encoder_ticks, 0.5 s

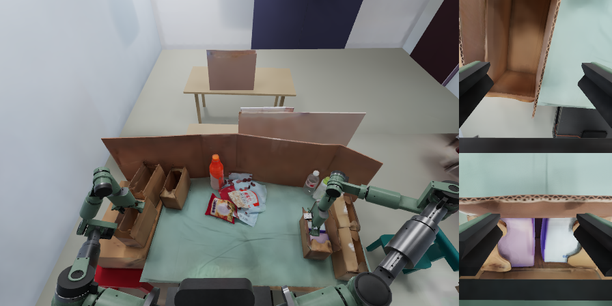R joints -3 23 -2 -114 93 77 -24, 363 -440 195, 0 0 -100, 99 -11 0, 68. L joints 35 62 -79 -110 -72 142 -67, 414 457 270, 1 0 -100, 4 -100 1, 75. Camera -77 -31 1254, 67 0 -75, -1 -100 -1
2019,2304,2026,754,3106,2923,1771,68,2441,2758,1152,796,1231,3663,1287,75

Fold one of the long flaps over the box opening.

2047,2389,2050,766,3122,2954,1835,70,2441,2761,1153,793,1229,3665,1281,75
